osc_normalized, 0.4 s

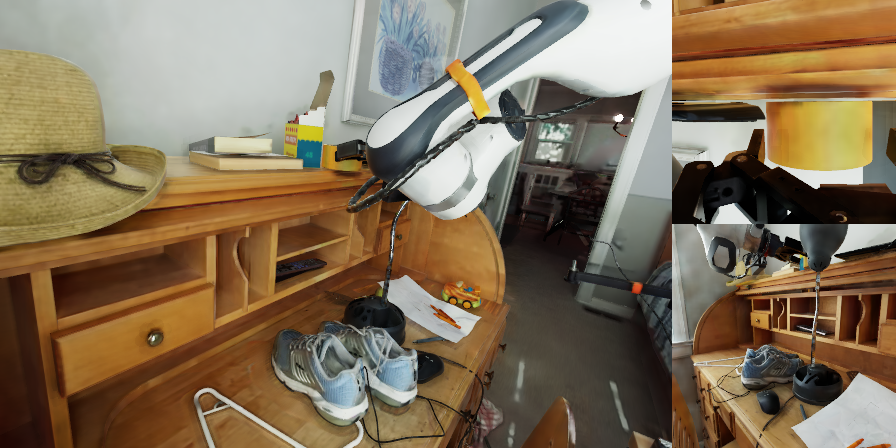R 706 -154 622, 88 -39 -28, 41 91 0, 89. Camera 354 465 669, 50 -82 -27, -83 -54 11

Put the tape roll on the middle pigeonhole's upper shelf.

[0.141, -0.062, -0.029, 0.000, 0.000, 0.000, -1.00]
